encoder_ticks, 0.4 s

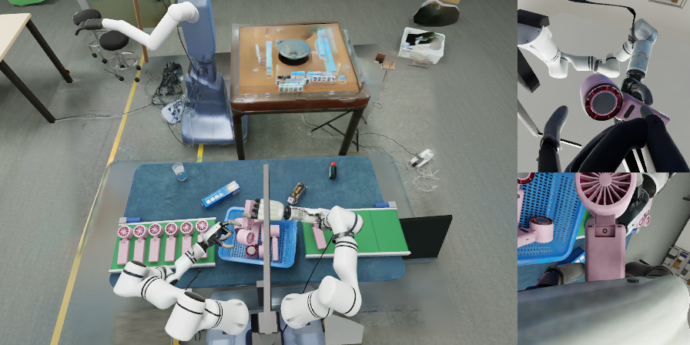R joints 71 -85 -9 -61 -106 100 -6, 365 29 316, 21 74 -64, -21 67 71, 45, tips 0 92 126, -13 127 154, -14 79 84, -31 80 76, -48 86 70. L joints -31 -83 0 -81 108 71 -82, 305 96 248, -23 -85 48, 94 -32 -12, 87, tips 19 71 141, 32 151 146, 27 79 92, 41 82 80, 57 89 63. Camera -125 12 1394, 54 -3 -84, -8 -100 -2
2859,1078,1940,1352,846,3181,1983,45,0,92,126,-13,127,154,-14,79,84,-31,80,76,-48,86,70,1693,1109,2045,1122,3279,2852,1116,87,19,71,141,32,151,146,27,79,92,41,82,80,57,89,63

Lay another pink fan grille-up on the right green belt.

2744,1132,1954,1157,972,3129,1948,0,0,92,126,-13,127,154,-14,79,84,-31,80,76,-48,86,70,1665,1151,2033,1104,3255,2835,1090,93,19,71,141,32,150,146,27,79,92,41,82,81,57,89,63
